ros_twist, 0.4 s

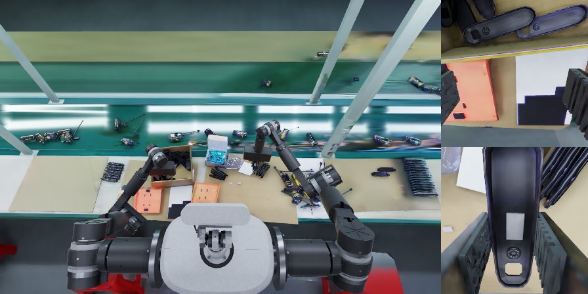R 553 -190 130, -5 1 -100, -10 -99 -1, 27. L 462 308 141, 0 -1 -100, 0 -100 1, 70. Camera -135 -21 1343, 55 2 -83, 1 -100 -1

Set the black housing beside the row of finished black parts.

right_twist: {linear: {x: -0.018, y: -0.062, z: -0.029}, angular: {x: 0.00, y: 0.00, z: -0.03}}
right_gripper: {position: 0.020}
left_twist: {linear: {x: 0.000, y: 0.000, z: 0.000}, angular: {x: 0.00, y: 0.00, z: 0.00}}
left_gripper: {position: 0.070}
